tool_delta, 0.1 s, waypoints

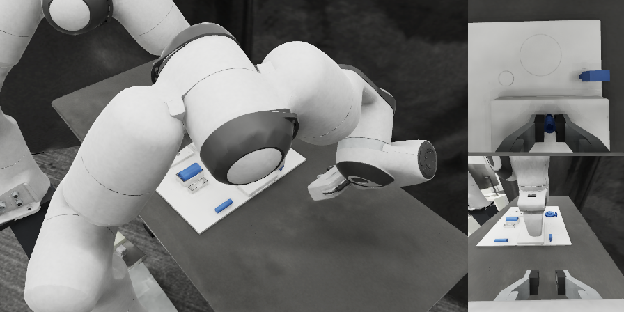R 218 788 729, -47 70 53, 75 0 66, 20. L 48 885 874, 0 100 0, 66 0 -75, 11. Camera 922, 0 71 71, 100 0 0

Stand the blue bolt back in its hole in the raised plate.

R501500499500499500501 L500500502500499500489
